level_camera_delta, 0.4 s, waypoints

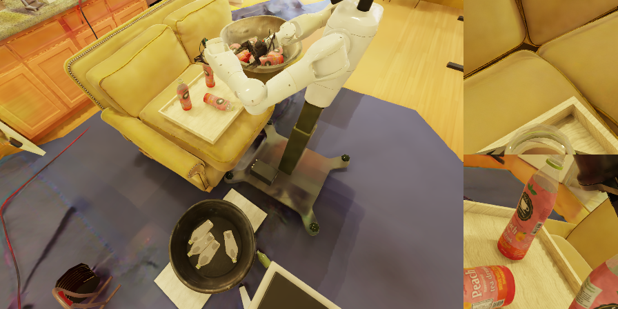R 30 718 1046, -89 29 -36, -46 -43 78, 84. L -160 723 1083, -27 60 75, 93 -2 36, 29. Camera 1127, -2 85 52, 100 2 0

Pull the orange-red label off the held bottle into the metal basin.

R500500500500500500501 L525478457526508484490
